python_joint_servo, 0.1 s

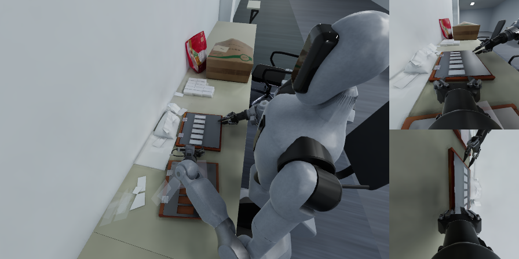R joints -124 69 62 122 -56 20 -11, 285 -390 29, 87 10 -48, 48 6 88, 23. L joints 44 -69 11 -97 -4 27 47, 395 -154 22, 10 -86 -50, -99 -11 -1, 90. Camera 224 486 876, 18 -66 -73, -96 -26 0
right.servo_j([-2.159, 1.208, 1.086, 2.137, -0.985, 0.341, -0.194])
right.gripper.move(0.023)
left.servo_j([0.766, -1.200, 0.185, -1.699, -0.062, 0.469, 0.825])
left.gripper.move(0.090)

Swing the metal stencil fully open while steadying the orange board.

right.servo_j([-2.163, 1.202, 1.100, 2.166, -0.966, 0.329, -0.236])
left.servo_j([0.772, -1.198, 0.190, -1.695, -0.055, 0.484, 0.820])
